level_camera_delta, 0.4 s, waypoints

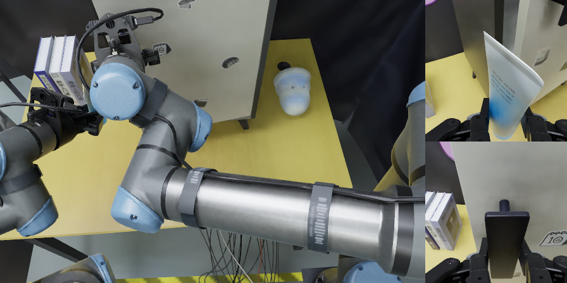R -193 553 528, -18 58 80, 97 -1 23, 33. L -298 681 468, 31 57 76, 93 0 -38, 33. Camera 1088, -1 87 48, 100 1 0

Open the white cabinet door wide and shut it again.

R585500370500445500467 L500500500500500500467
